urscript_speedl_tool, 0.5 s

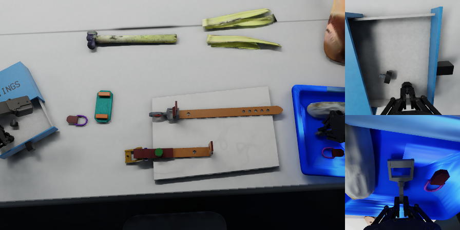R 429 817 190, -34 94 -4, 15 1 -99, 7. L -470 818 172, 0 100 0, 51 0 -86, 7. Camera 850, 0 96 28, 100 0 0

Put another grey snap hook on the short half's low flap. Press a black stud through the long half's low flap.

speedl(in_tool([-0.037, 0.000, -0.067, 0.01, 0.02, 0.13]), a=5) # right
rq_move(255) # right
speedl(in_tool([0.001, 0.001, 0.000, 0.00, 0.00, 0.00]), a=5) # left
rq_move(255) # left
